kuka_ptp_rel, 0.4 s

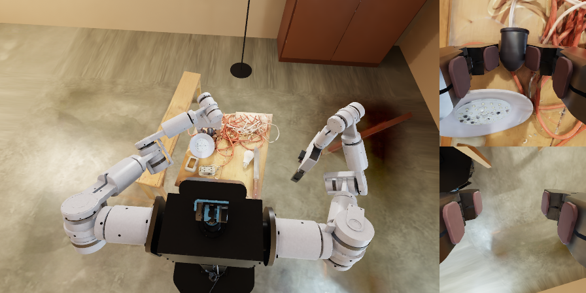R joints 157 -65 61 91 -121 134 -26, 414 -415 122, 4 1 -100, 89 -45 4, 101. L joints -148 -108 149 -51 -31 91 -60, 669 87 20, 21 0 -98, 3 -100 1, 34. Camera -142 -23 1273, 50 3 -86, 8 -100 1

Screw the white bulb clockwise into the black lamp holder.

L: PTP_REL {A1 -0.26, A2 -0.03, A3 -0.13, A4 -0.16, A5 -0.12, A6 0.32, A7 0.01}
L: GRIP(34.5)
